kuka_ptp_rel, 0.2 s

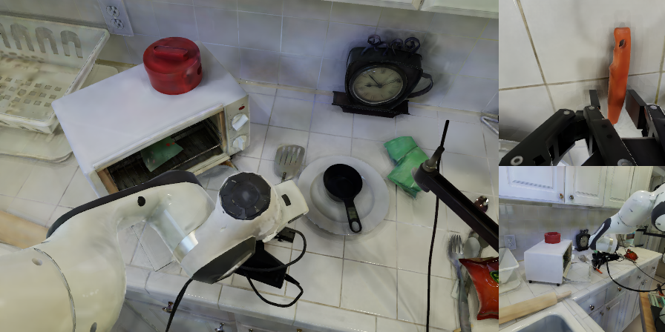R joints 56 39 -75 -139 69 149 -32, 476 -236 17, 21 -18 -96, 63 78 -1, 33. Camera 158 -102 792, 53 -17 -83, -33 -94 -2

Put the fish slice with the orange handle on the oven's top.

PTP_REL {A1 0.05, A2 0.36, A3 -0.09, A4 0.12, A5 -0.26, A6 -0.33, A7 0.49}
GRIP(30.3)
